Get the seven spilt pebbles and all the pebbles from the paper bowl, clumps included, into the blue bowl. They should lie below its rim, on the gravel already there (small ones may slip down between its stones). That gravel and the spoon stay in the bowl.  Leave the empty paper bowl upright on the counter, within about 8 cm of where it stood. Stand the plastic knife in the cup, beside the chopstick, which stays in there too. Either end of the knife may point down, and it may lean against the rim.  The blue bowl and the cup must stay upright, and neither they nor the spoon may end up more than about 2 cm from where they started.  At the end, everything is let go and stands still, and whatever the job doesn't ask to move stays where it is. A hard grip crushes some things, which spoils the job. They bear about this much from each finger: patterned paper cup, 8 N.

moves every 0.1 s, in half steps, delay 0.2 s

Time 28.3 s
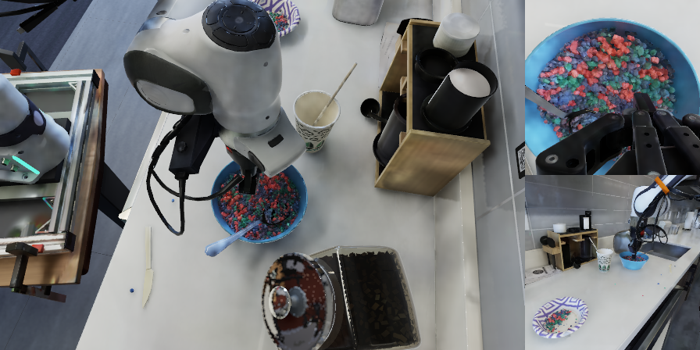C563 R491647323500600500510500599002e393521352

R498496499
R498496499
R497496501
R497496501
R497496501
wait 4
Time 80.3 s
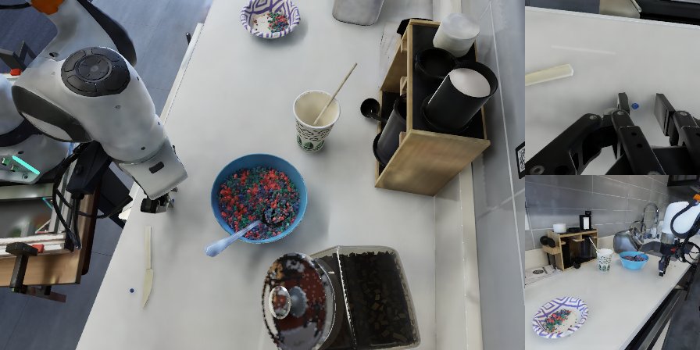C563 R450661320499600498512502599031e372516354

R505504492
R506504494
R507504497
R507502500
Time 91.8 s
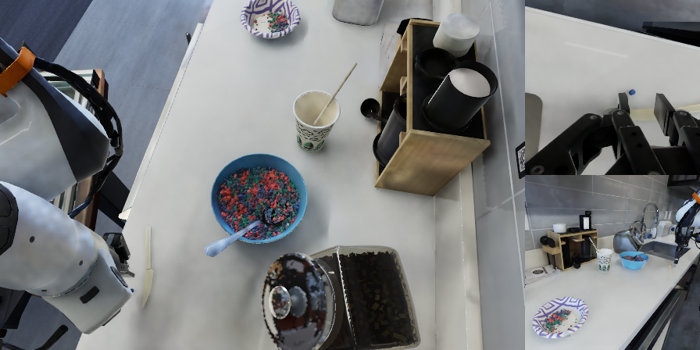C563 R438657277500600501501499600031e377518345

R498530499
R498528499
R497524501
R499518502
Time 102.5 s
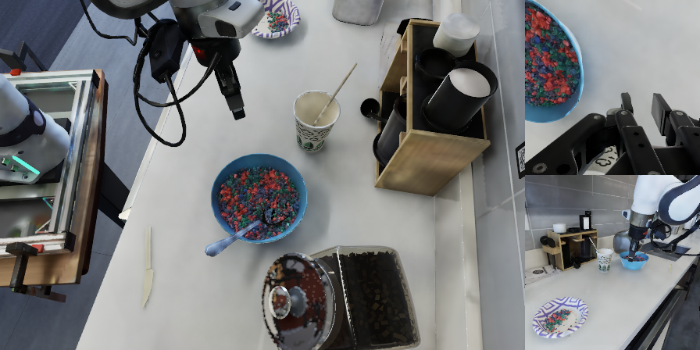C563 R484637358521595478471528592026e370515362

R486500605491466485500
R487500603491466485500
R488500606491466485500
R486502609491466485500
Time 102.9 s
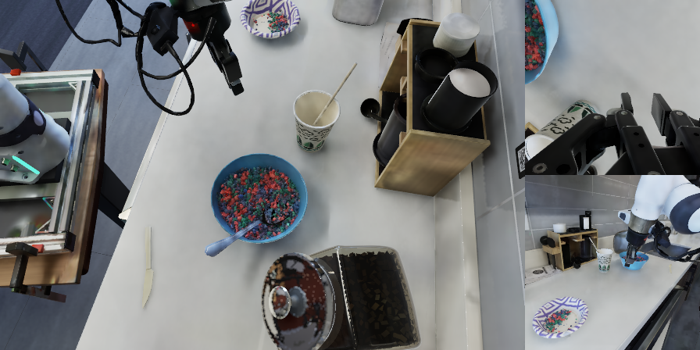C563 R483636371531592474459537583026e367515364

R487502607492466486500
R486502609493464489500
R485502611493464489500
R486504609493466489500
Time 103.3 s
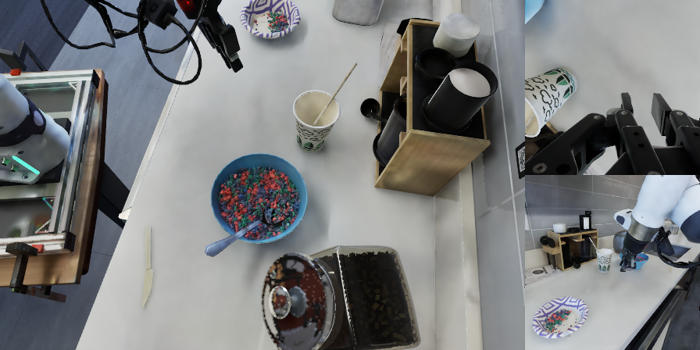C563 R482636387542586472448548571026e366515367

R485504614493464489500
R487506615492464490500
R488508613492466490500
R491508617491466492500
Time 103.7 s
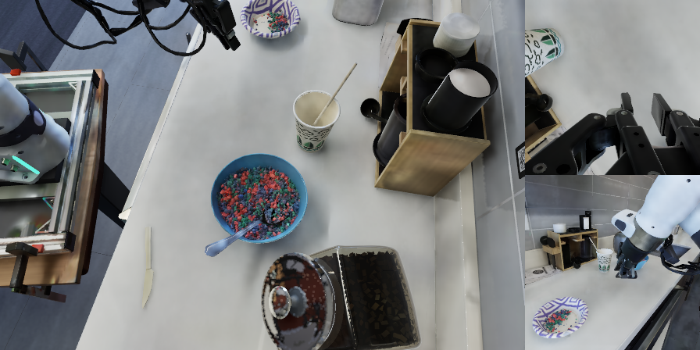C563 R480635401552581474441557557026e366515369

R492510618490466494500
R493510616490468494500
R495512617490468494500
R492516618490470496500
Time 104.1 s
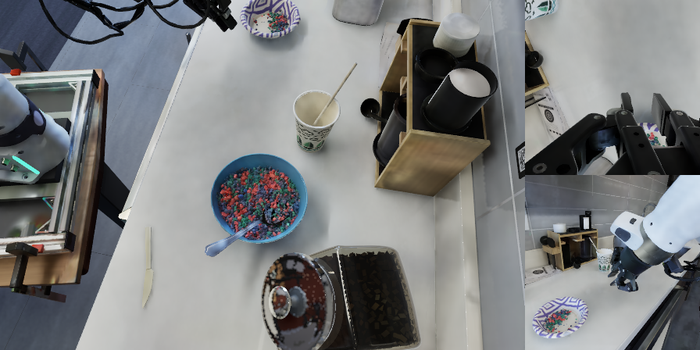C563 R478635415561576477436564542026e367516371

R491518620490470496500
R493520597494478499500
R493528595492474497500
R493536590490472496500
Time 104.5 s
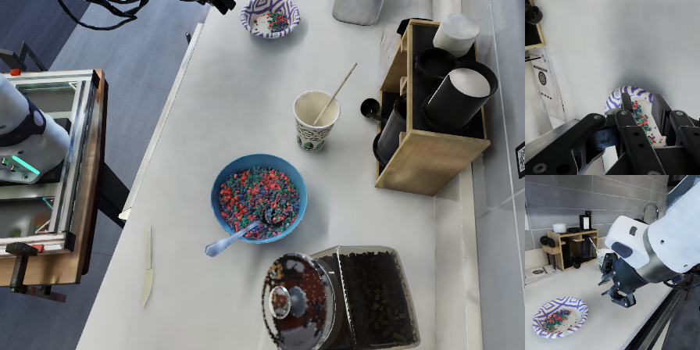C563 R477635427567572481435569531026e371516373

R491542589489472498500
R490538572494480501500
R491544560496484502500
R491546549498488503500
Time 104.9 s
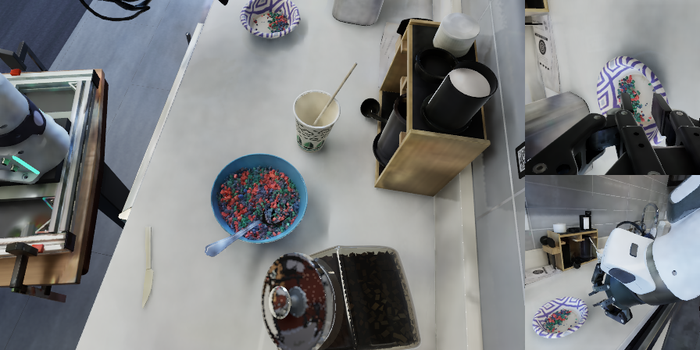C563 R477637436572567485435574518026e377517375

R490548543498490503500
R489548540500490504500
R488544538500492504500
R488540535501492506500
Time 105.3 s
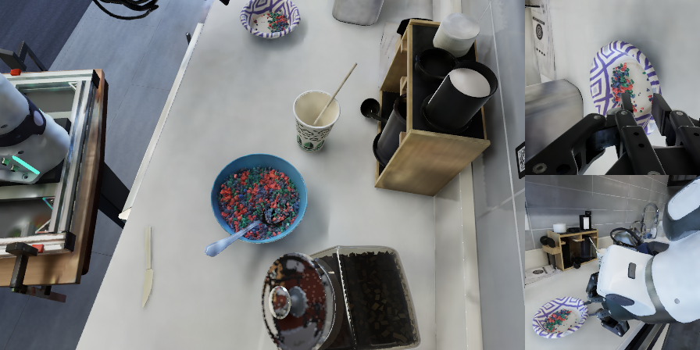C563 R477641440574566486436575513026e383519376

R488538535501494506500
R486538534500494504500
R487538532500494504500
R486534529501494506500
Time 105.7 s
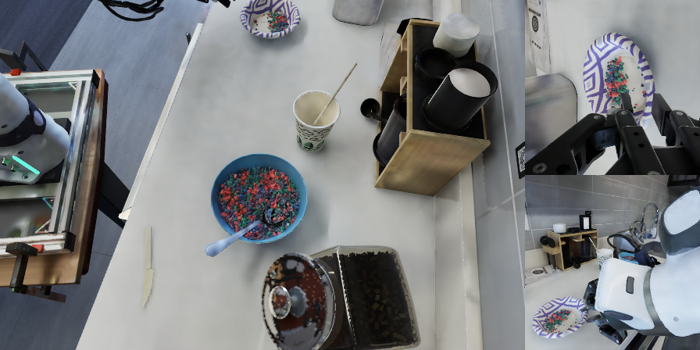C563 R477644442575565488436576511026e387520377

R487528525500496507500
R486524522500496507500
R486520519501496506500
R486520519501496506500
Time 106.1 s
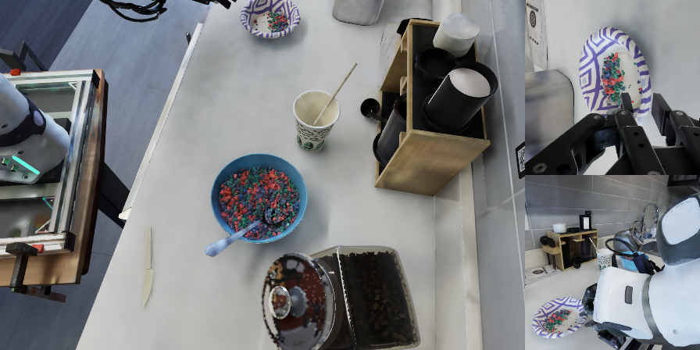C563 R478645443575565488436576510026e388521377

R484520518501496506500
R488520516501498506500
R491514511
R498510503
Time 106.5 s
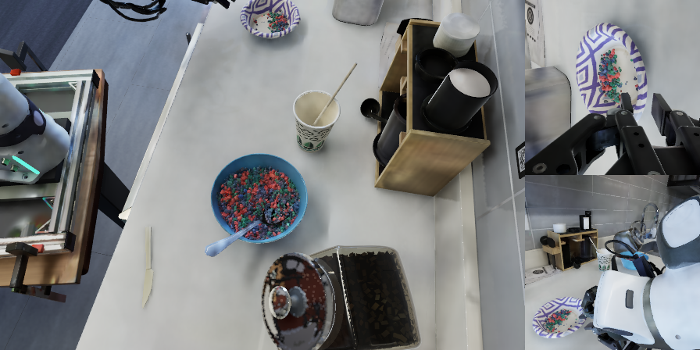C563 R476647445575566489435575509026e389521378

R501504498
hold
hold
hold
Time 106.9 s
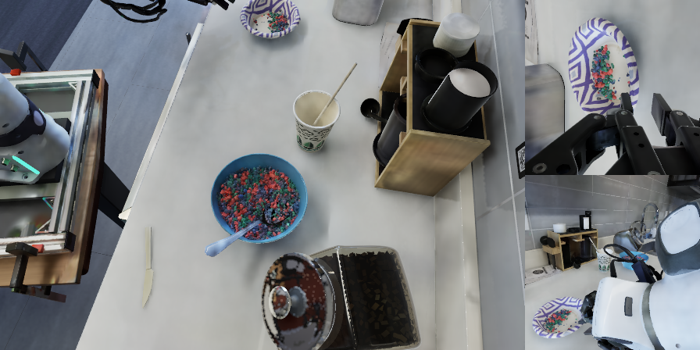C563 R476648445574567489434575509026e390522378

R497498501
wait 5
R513514499
R525526497
R534536498
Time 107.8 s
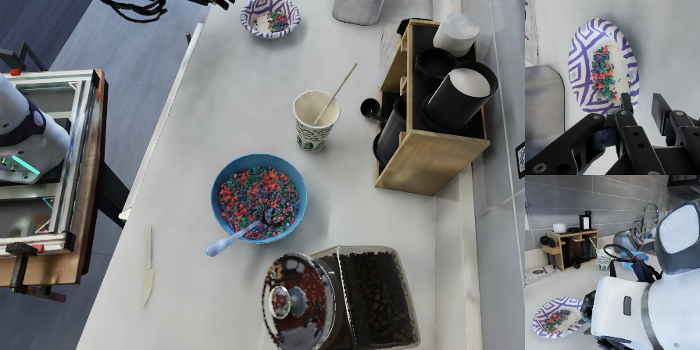C563 R476648445574567489434575510026e392522378

R531534503
R529536506
R528532508
R529528506
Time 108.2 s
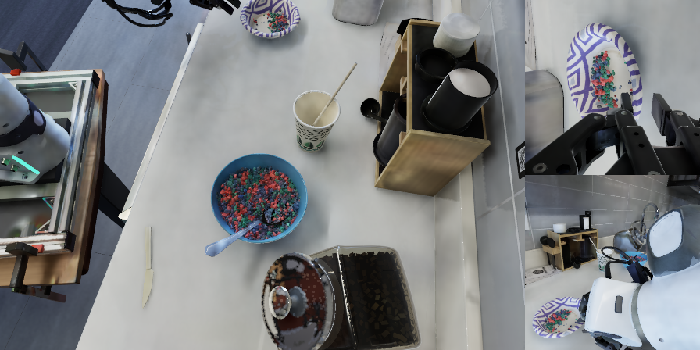C563 R480652444573568489433574510026e395524379

R527524505
R526522504
R524522503
R524520503
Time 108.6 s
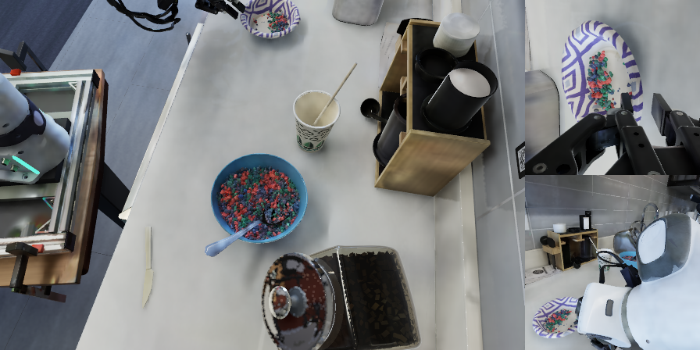C563 R482654444573568489433573510026e398525379

R522520502
R520516503
R515512502
R512508503
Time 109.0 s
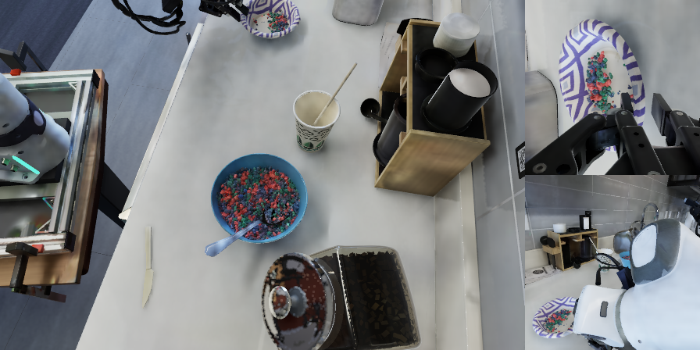C563 R484656444572568489433573510026e400527379

R511506502
R511506502498498496475
R511506502498498496475
R509506501499498497478
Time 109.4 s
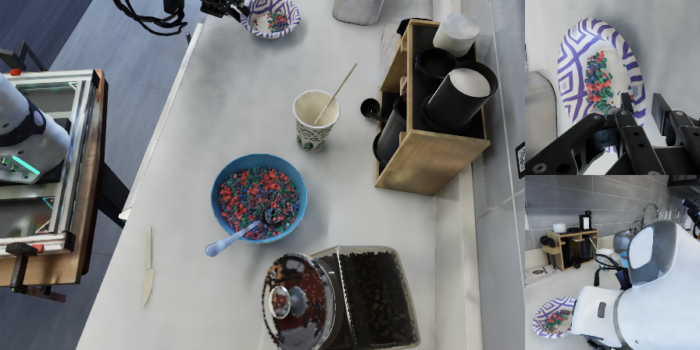C563 R484656444573568490433573510023e401527379

R504506500498500499488
R503506499498500499490
R501506498500500500490
R499506497500500500490
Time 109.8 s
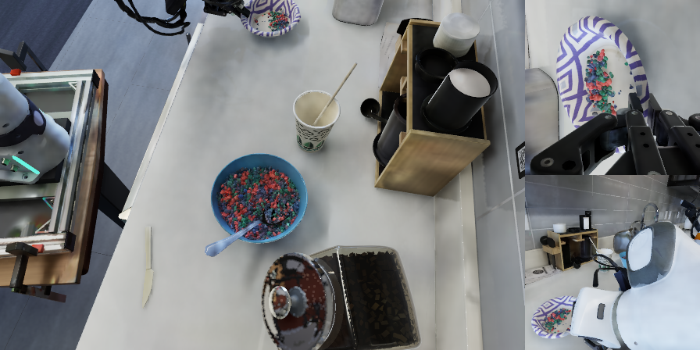C563 R486656445574567490434574509011e402528379

R498506499
R497506498
R497506498
R497506498
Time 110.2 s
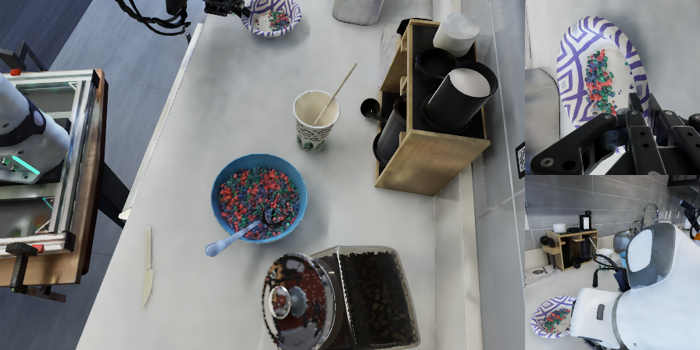C563 R486656445574566490434575509011e402527379

R497506498
R497506498
R497506498
R497506498
R497506498
R497506498
R497506498
R497506498
R490480468503516507490
R482456439505532510490
R474432410509546513490
R466408392507548511490
R461388386505548510490
R455380384505548510490
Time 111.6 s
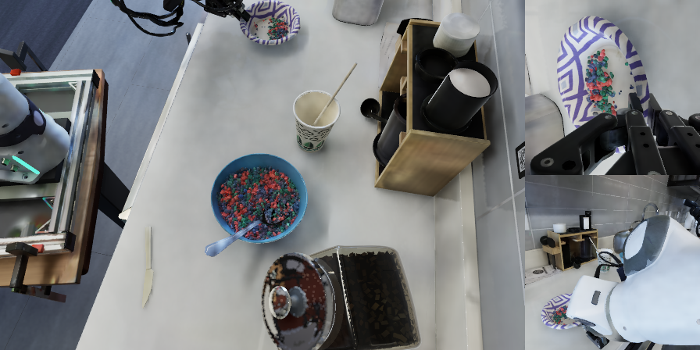C563 R485653437566572479433570526011e397525378

R456380383506546509490
R459384380506546509490
R469392377506546509490
R477400375506548509490
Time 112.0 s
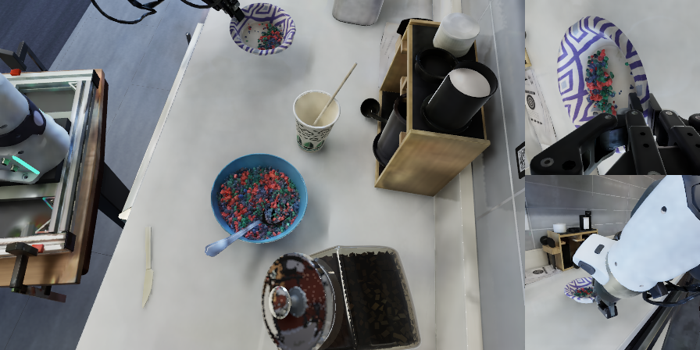C563 R482640422554577466438563547011e384519374

R486410383508544510490
R492422391508542510490
R493436413506532509490
R502440421506532509490
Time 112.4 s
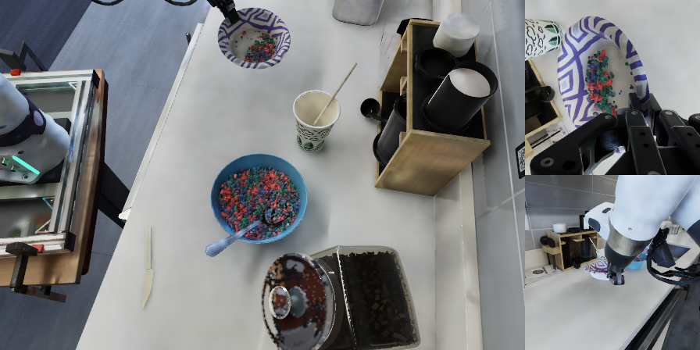C563 R481629405540581457450559563011e373516371

R507440424508532510490
R510442431509530508490
R513444426511530509490
R514446421511532509490
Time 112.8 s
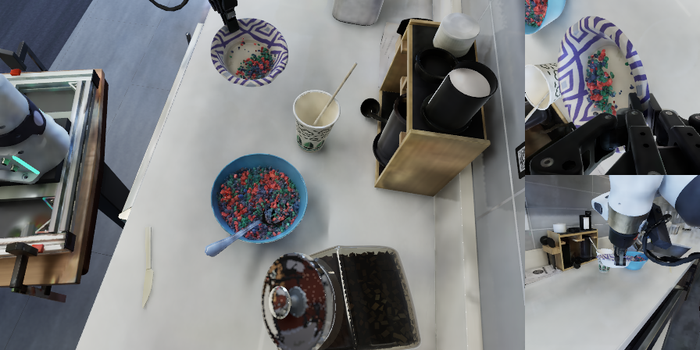C563 R482623393529583453460555573011e371516370

R510452431511528509490
R508462427520524510490
R506472426530520512490
R503478438531514510490
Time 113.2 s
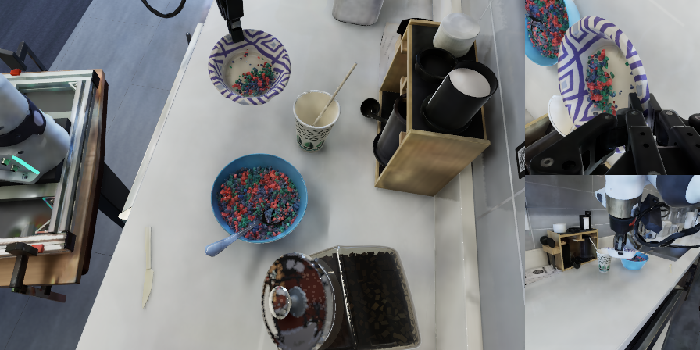C563 R485619379516587454472549583011e372516368

R504482434533512507490
R502484440535510505490
R503486446534508502490
R503482464527504498490
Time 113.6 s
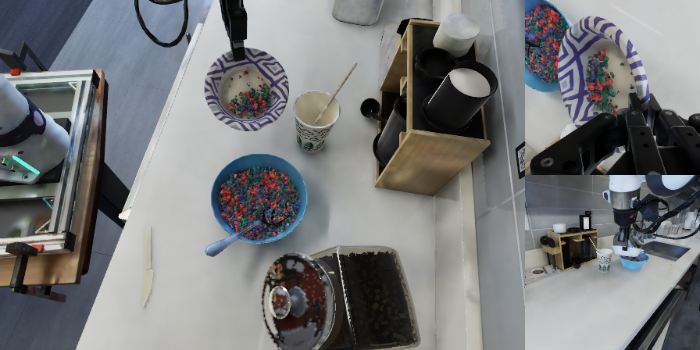C563 R485620369506593463477537590011e372516366

R505482473524502496490
R506480480522502495490
R504480482522500495490
R506480480519500496490
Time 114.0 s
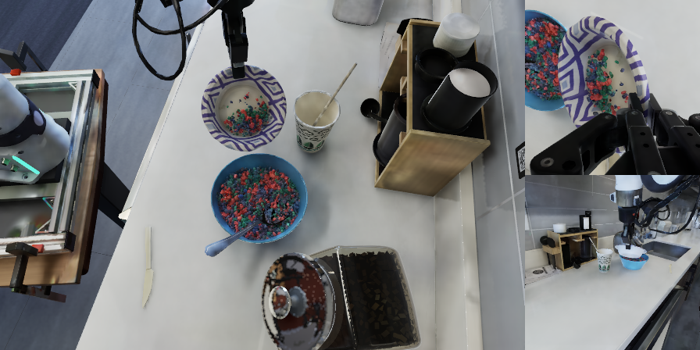C563 R485621362502596473482527595011e373515364

R506480483518500495490
R508478486516500493490
R509480489516498493490
R509480489516498493490
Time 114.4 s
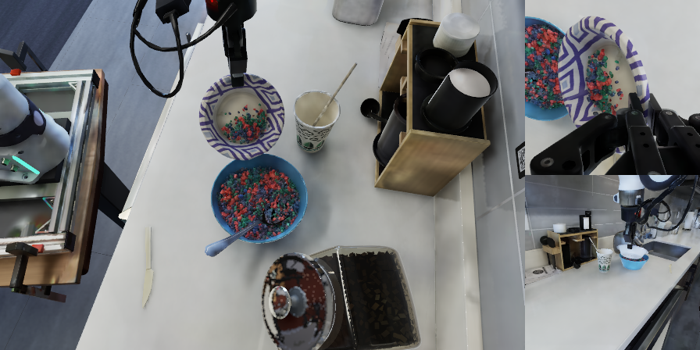C563 R485621358500598479484521596011e373515363

R511480490516498493490
R510480495513498494490
R512480500510498492490
R511480505507496493490
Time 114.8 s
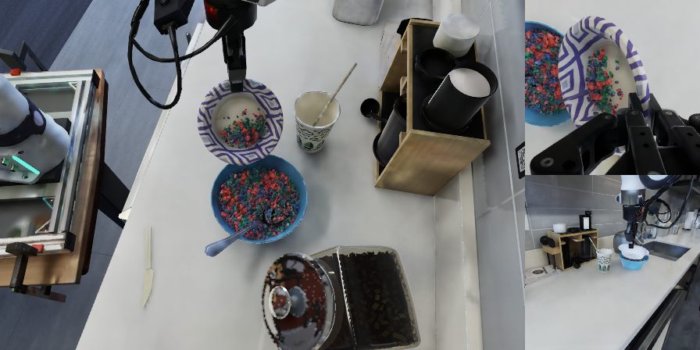C563 R485621355499599483486517598011e373515362

R512480507507496493490
R512480507507496493490
R512480507507496493490
R508482505507496493490
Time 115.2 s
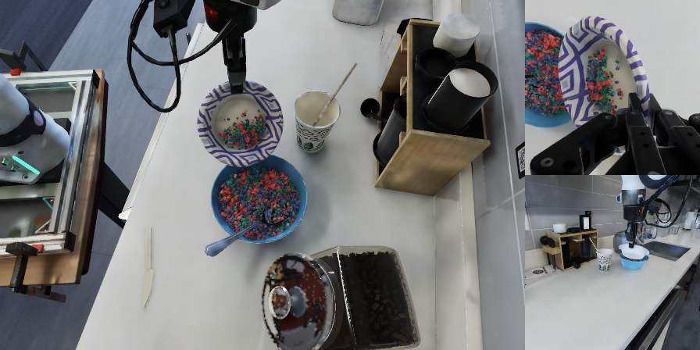C563 R485621355499599484486516598011e373515362

R503486502503496495490
R498490499
R496496500
R496500500
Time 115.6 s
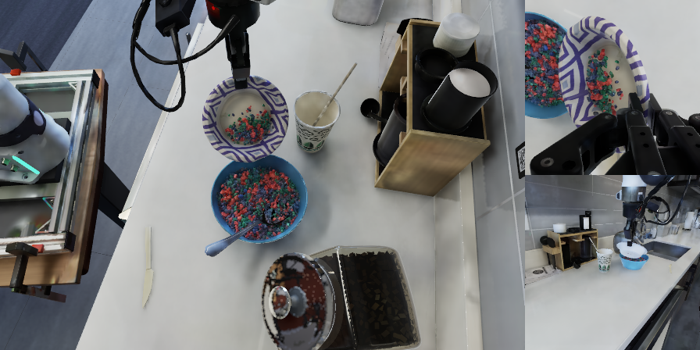C563 R487619356502599486484514598011e372515362

R494504501
R493506500
R496506500
R496504500
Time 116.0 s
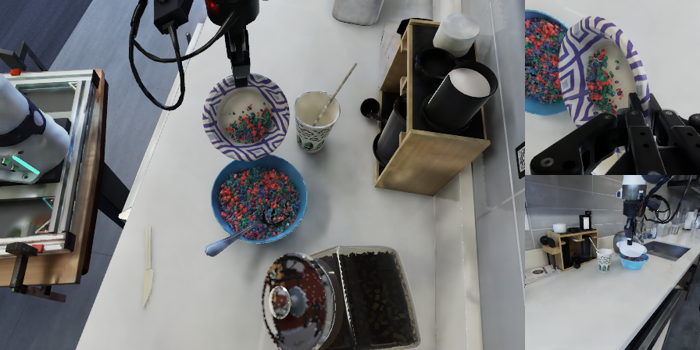C563 R487618356502599486484514598011e371515362

hold
hold
hold
hold
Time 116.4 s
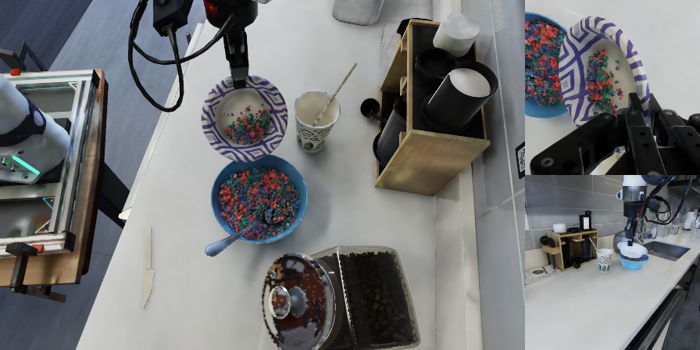C563 R486619356502599486484514598011e371515362

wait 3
R515494488515508502490
R527488476528516504490
R537482460540520504490
R546478449546522505490
R547482447548522506490
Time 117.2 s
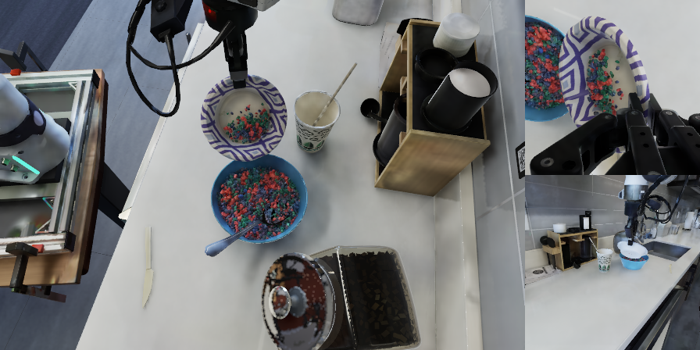C563 R488617353503600499492501600011e372515361

R547486452549520509490
R544488457544518509490
R539490463542516508490
R535492467539514506490
